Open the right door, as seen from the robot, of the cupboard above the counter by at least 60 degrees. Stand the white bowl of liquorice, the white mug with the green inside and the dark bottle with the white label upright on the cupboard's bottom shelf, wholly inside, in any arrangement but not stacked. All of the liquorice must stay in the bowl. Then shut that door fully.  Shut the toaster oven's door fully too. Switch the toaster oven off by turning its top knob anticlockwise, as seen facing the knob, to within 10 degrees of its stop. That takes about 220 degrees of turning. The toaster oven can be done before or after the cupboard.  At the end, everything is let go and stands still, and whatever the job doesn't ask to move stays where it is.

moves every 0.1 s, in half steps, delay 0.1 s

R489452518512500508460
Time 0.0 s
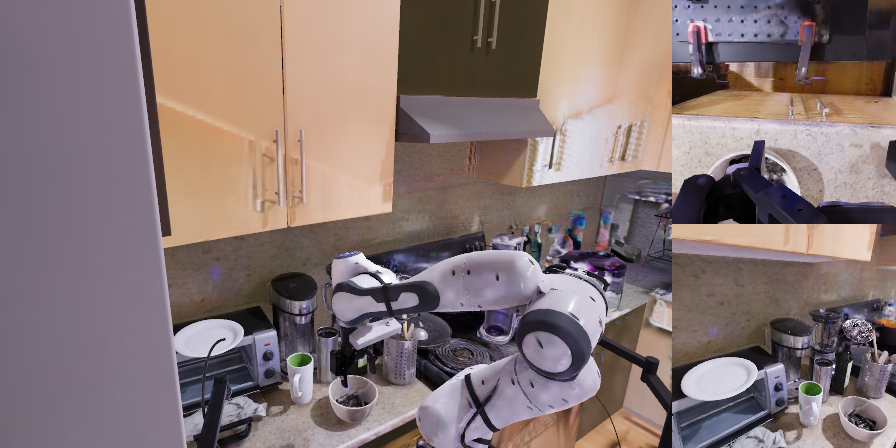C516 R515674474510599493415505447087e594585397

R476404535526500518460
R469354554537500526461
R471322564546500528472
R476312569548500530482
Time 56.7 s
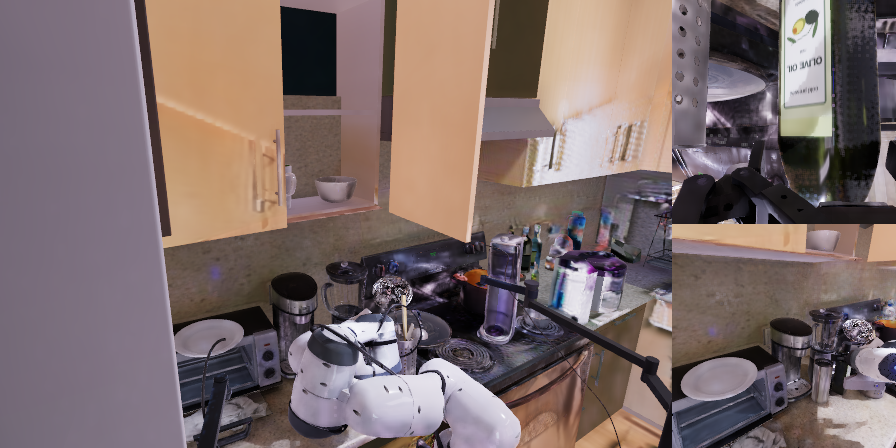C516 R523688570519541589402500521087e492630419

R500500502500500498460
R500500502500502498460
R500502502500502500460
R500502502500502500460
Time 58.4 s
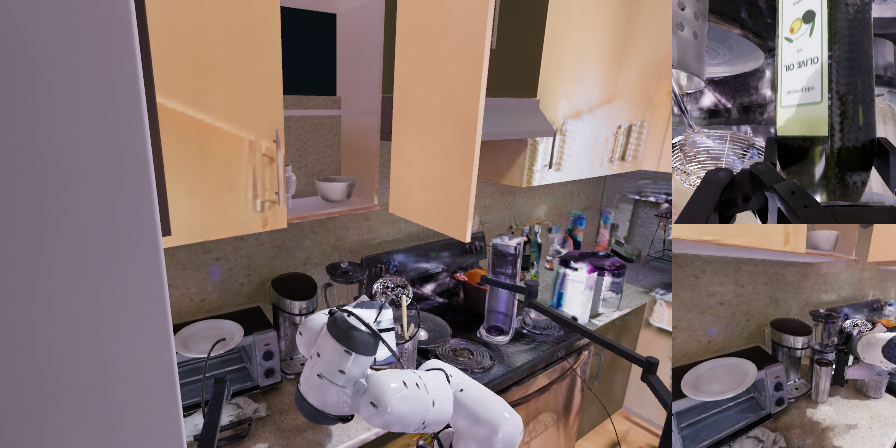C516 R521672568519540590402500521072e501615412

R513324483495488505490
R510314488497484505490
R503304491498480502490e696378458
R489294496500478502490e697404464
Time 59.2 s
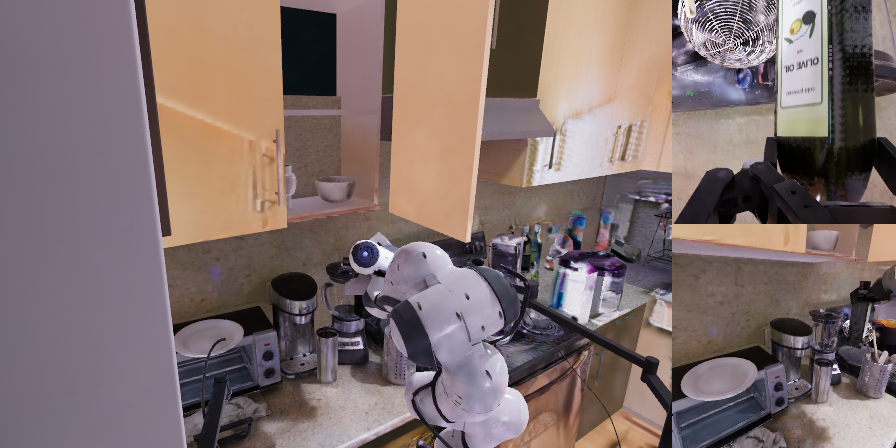C516 R525622563508543590400501508072e550583399

R455242488513466504490
R453240486513464506490
R450240485514464508490
R446240483512462508490
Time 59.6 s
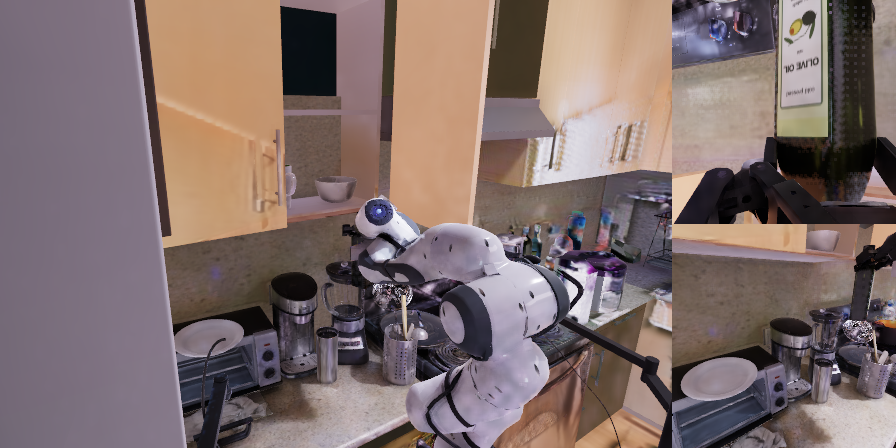C516 R521590562493543590400502491072e572580401

R444238484512460508490
R440236484512458508490
R440236484514456508490
R438244485514456510490
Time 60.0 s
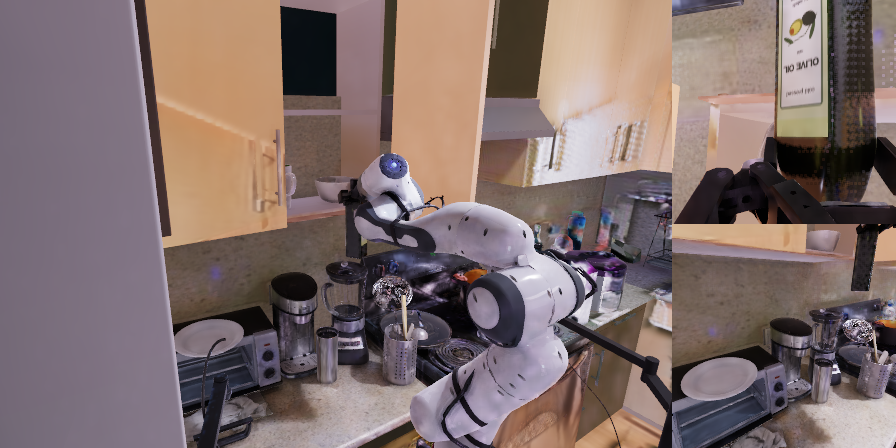C516 R514564560476544587404502473072e582578408

R438252485512458510490
R444288484510462508490
R450320485507464507490
R465360488508474509490
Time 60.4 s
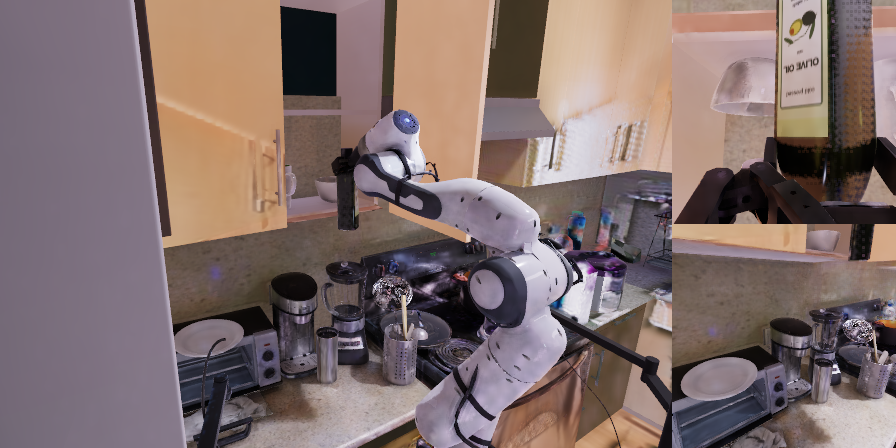C516 R506543559461546580411502455072e583576419

R482386491510484510490
R494402491512492512490
R502410487512496512490
R505412483513496514490
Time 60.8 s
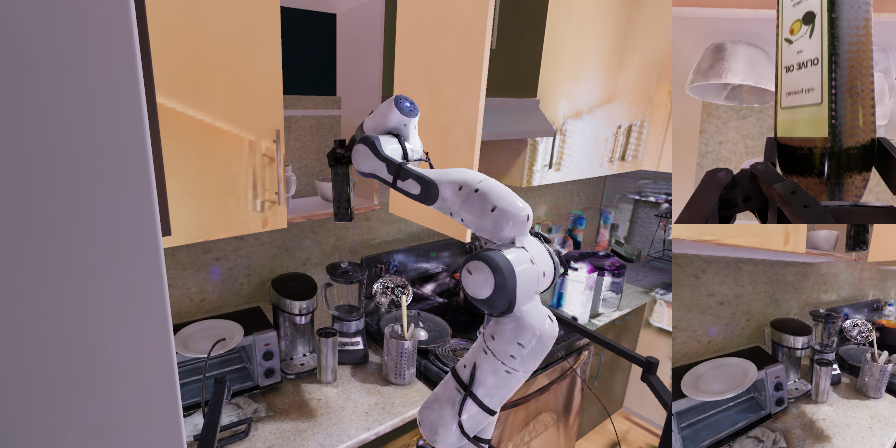C516 R503540560457548577413503450072e582575424

R509412480513496514490
R509420480513498514490
R508444486510498510490
R503472493505500505490
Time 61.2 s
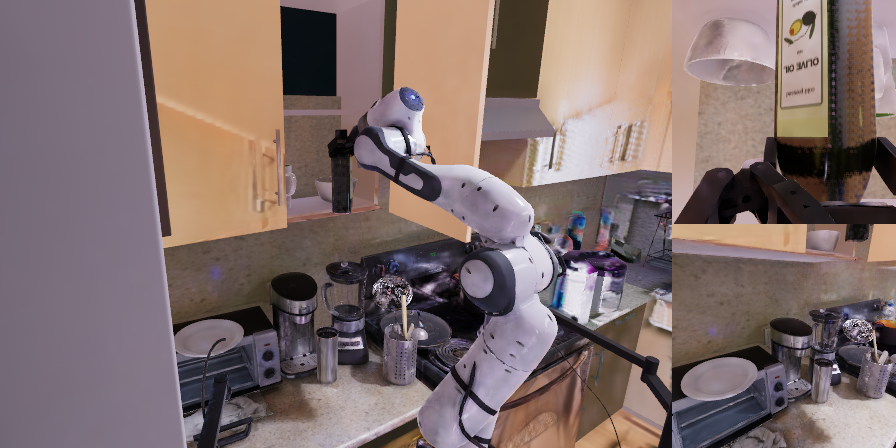C516 R504530558454542578414501449072e581574424

R500492498
R498504500
R498506502
R498506502
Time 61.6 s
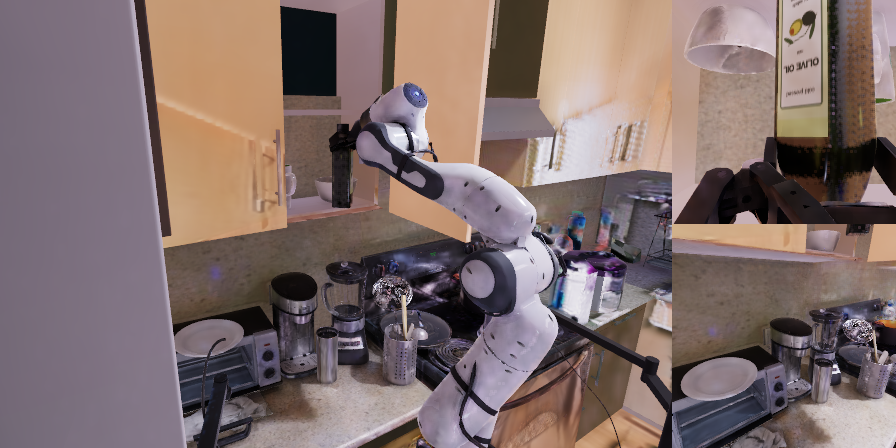C516 R504528557454541579414501449072e581574426

R466512547
R431518590
R402520630
R384514657502500498490
R386508657
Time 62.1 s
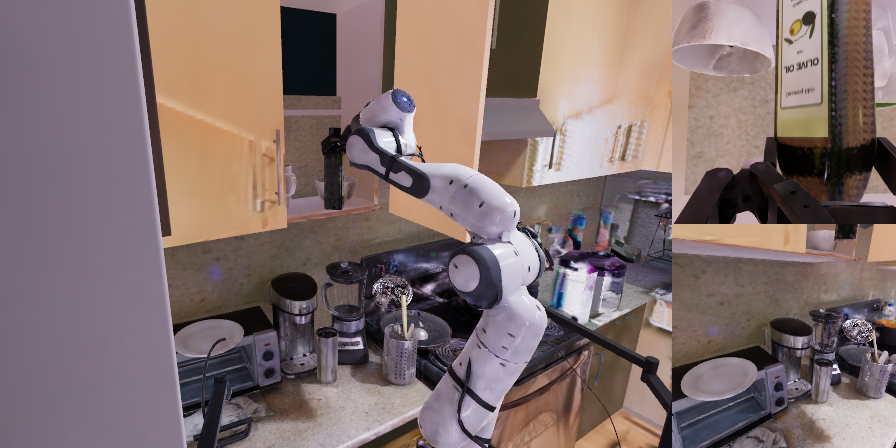C516 R494533569453542578414500449072e573574434

R397502649
R422500620
R446498595
R473500566
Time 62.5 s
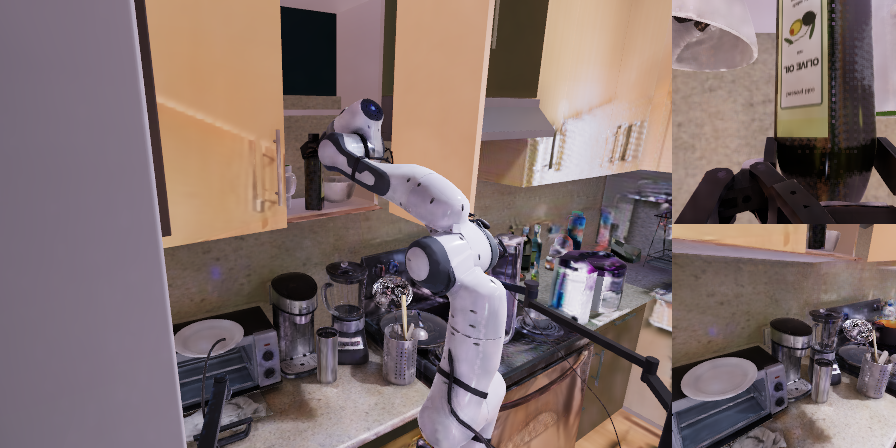C516 R479537587453541578415501448072e560576449

R494508546500504502490
R507508529
R514508522
R515508516
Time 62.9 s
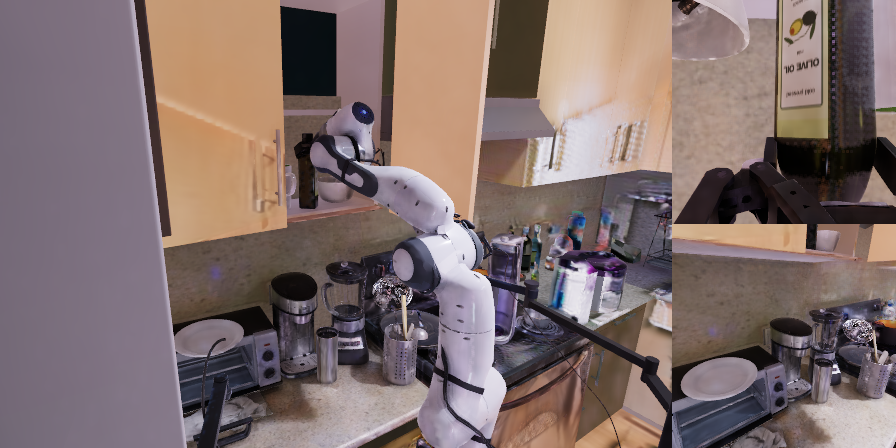C516 R476537591453539579415501448072e555577454

R515508516
R515508516
R515508516
R513508514
R508508509
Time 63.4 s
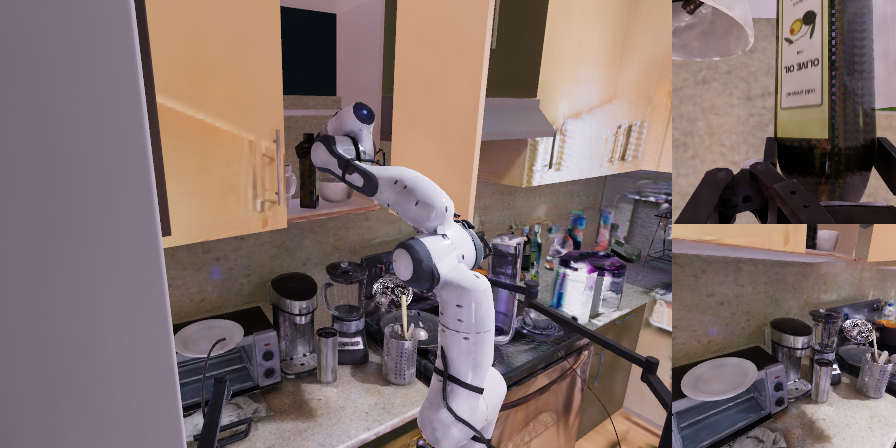C516 R478537593453539579414500449072e555578455

R503508504
R498508498
R497508496
R497508496
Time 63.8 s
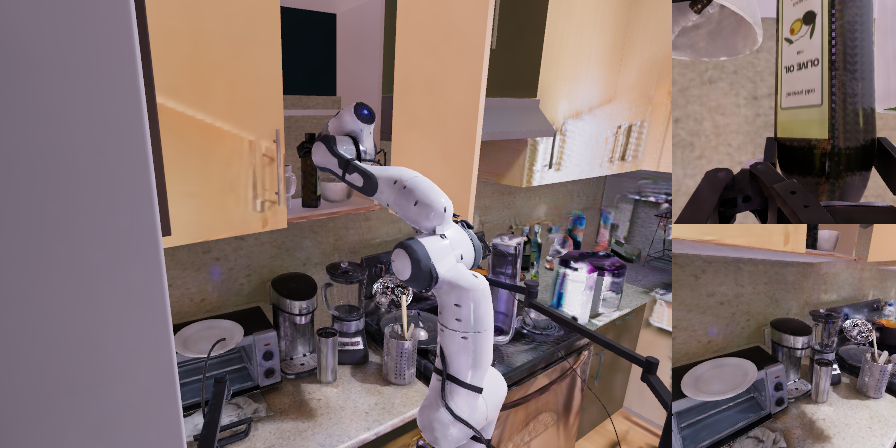C516 R478537593454539580414500450072e555578456

R499508496
R499508496
R499508496
R499508496
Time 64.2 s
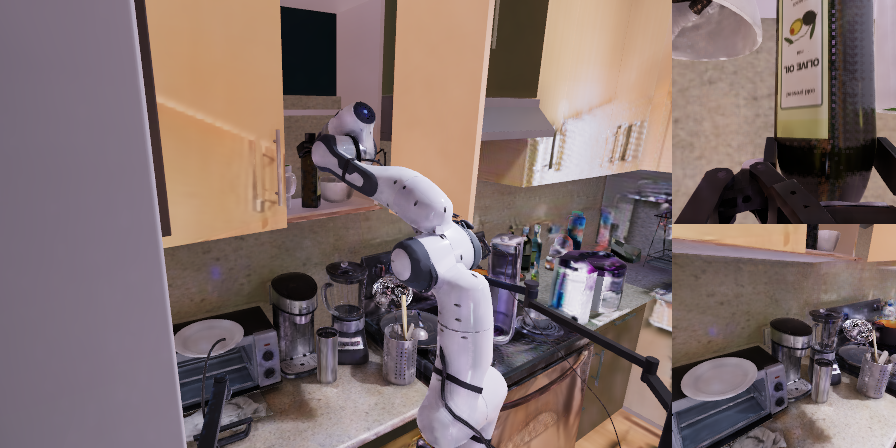C516 R478537593454540579414500449072e555578456

R499508496
R499508496
R499508496
R499508496
R499508496
R499508496
R500508498
R500508498
R500508498498498498515
R500508498498498498515
R500508498498500498515
R502500502502500500510
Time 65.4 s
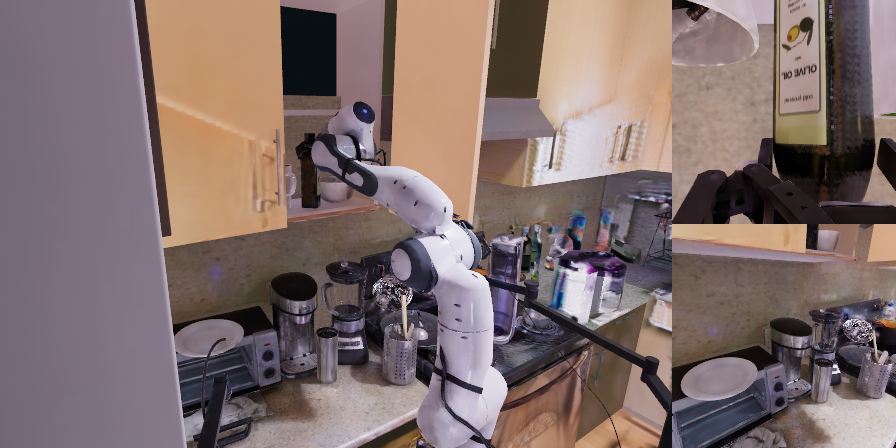C516 R477539592453542578414500449087e555578455

R524476475
R543458447
R560450418
R571454400502500502500
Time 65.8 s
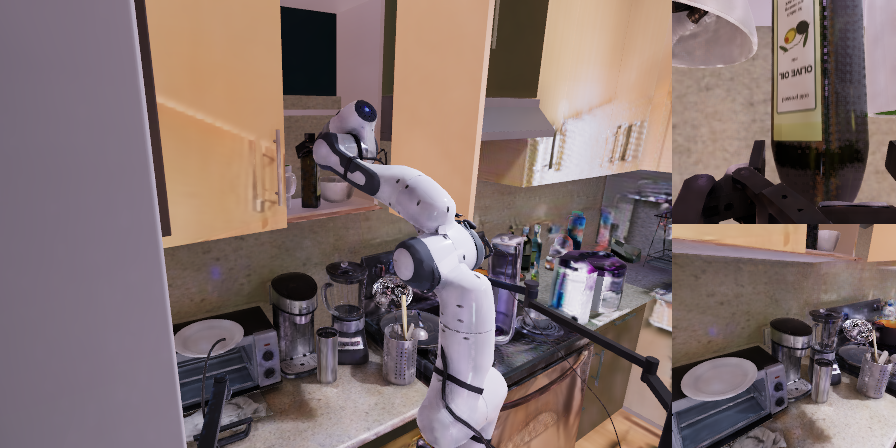C516 R480535588452541578414499448087e558577451

R589474376
R605494363
R619512348
R627522339
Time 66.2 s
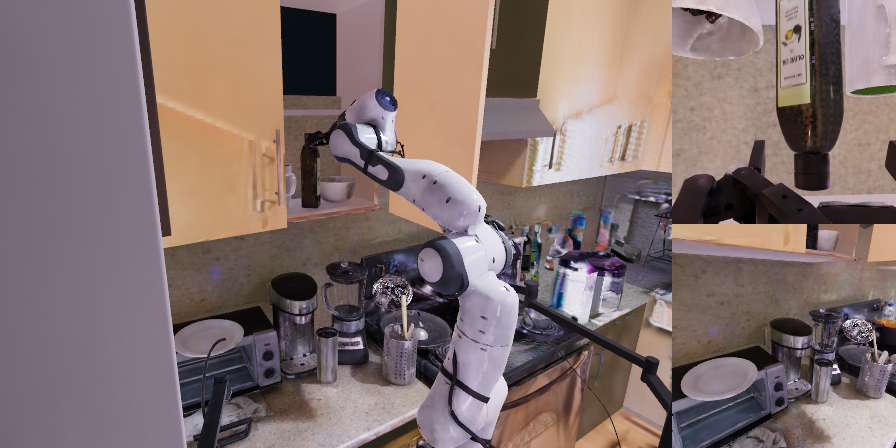C516 R492529571451540578415498447087e570574437

R633536336502502498500
R637548337502500498500
R639562345502498498500
R640570353503494495500
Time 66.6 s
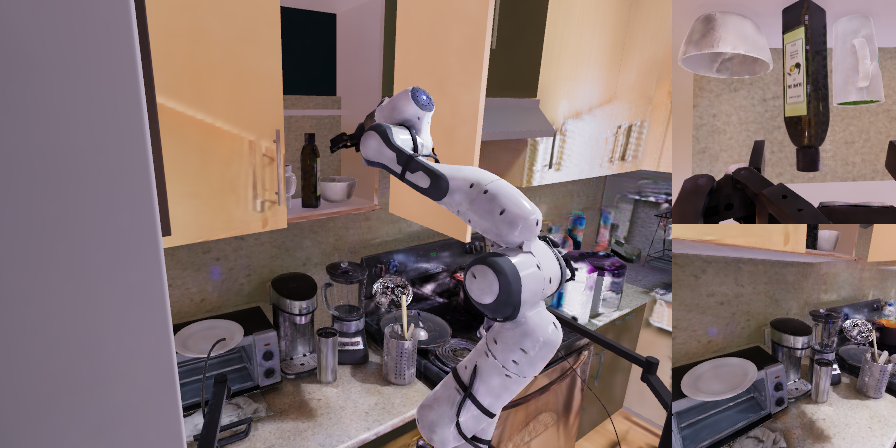C516 R507530551450540577416498447087e585577418

R641574359503492495500e631594369
R644574364504492497500
R642572366506490497500
R639568369506488499500
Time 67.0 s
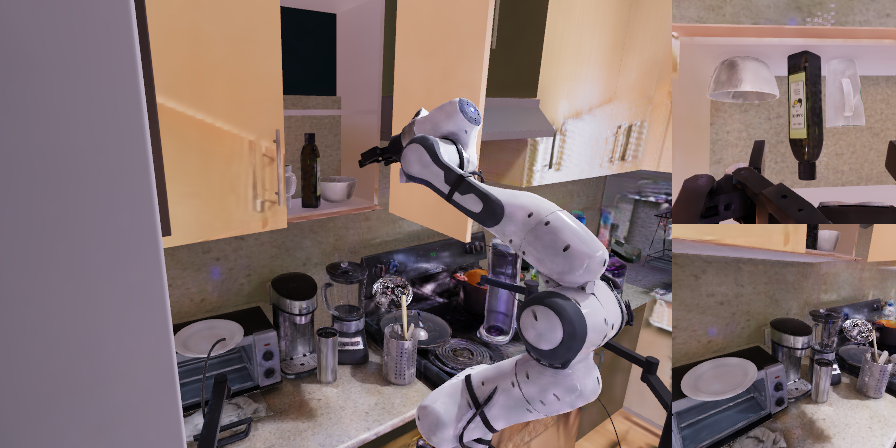C516 R527538530448541575417498444087e601588398

R635566370506488499500
R635564372506488499500
R634564374506488499500
R634562378506488499500
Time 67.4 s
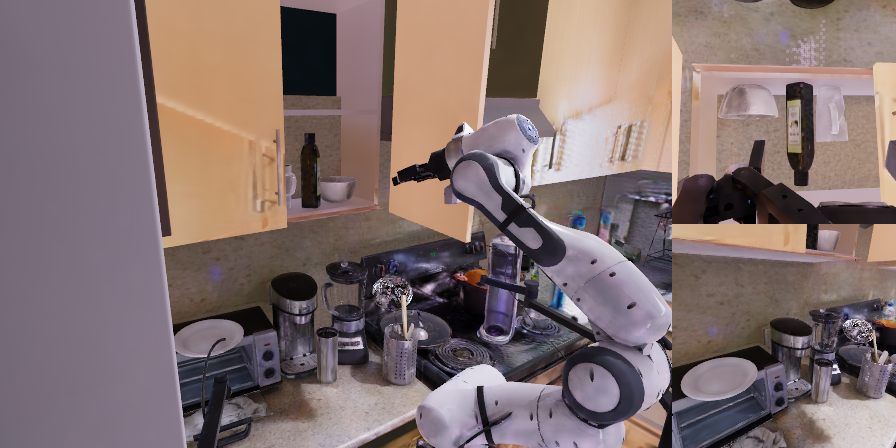C516 R549548506444541572421499439087e614608383

R638564388504488499500
R642564399504486499500
R651564436504484501500
R657562469507480503500
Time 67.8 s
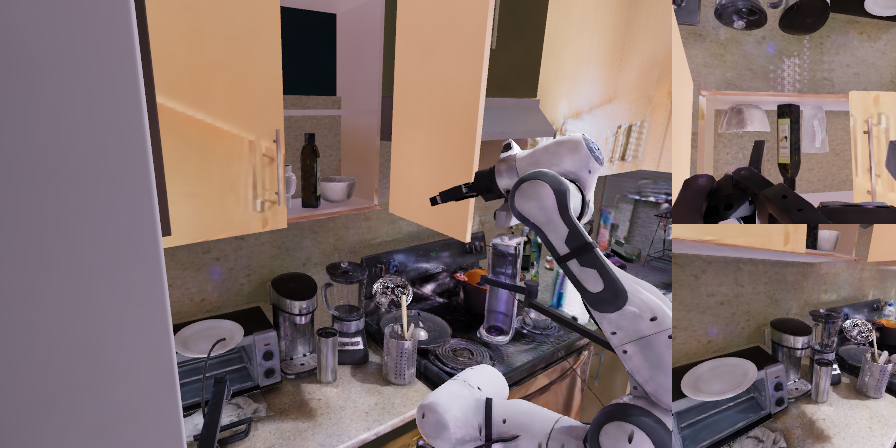C516 R569557488438541567426499433087e622627377

R664558521507476507500e554562529
R669552559510470508500e563534554
R667546590510466508500
R661542603509464506500
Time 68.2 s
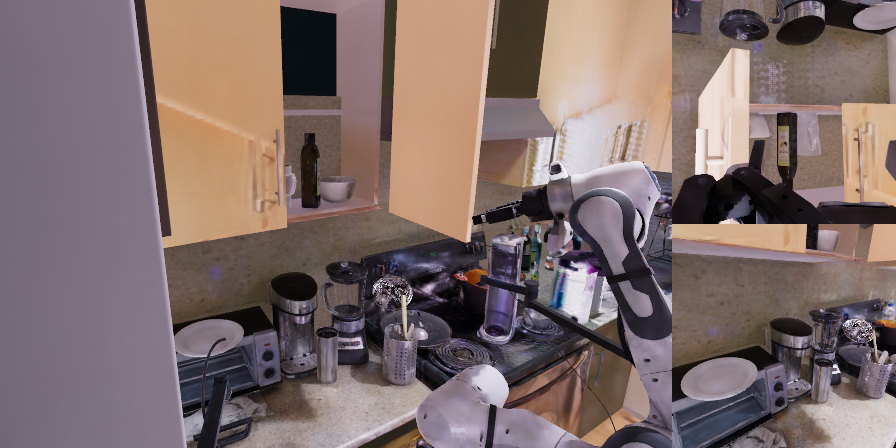C516 R590566489430537561434499425087e627637378

R632542600507464503500e569476599
R607542594504468499500e556466594
R570528573501480496500
R542508551499492494500
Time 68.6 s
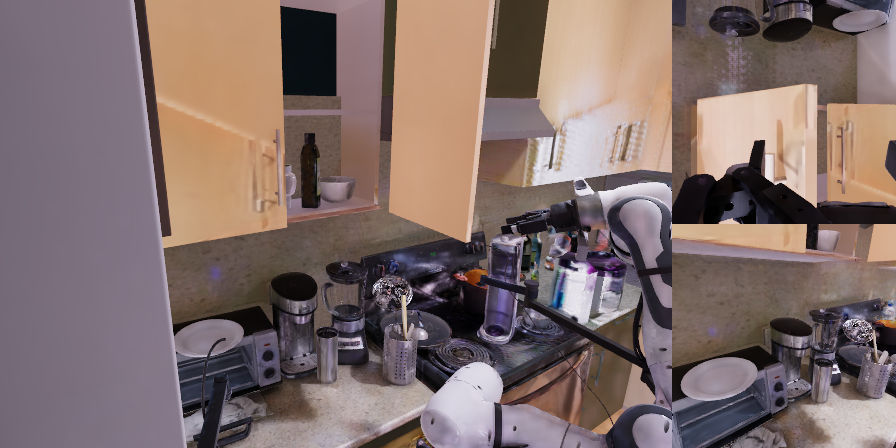C516 R609575500417531546451500413087e637639389

R523496535497502492500
R517494527497506492500
R515496526497506492500
R515498526497506494500
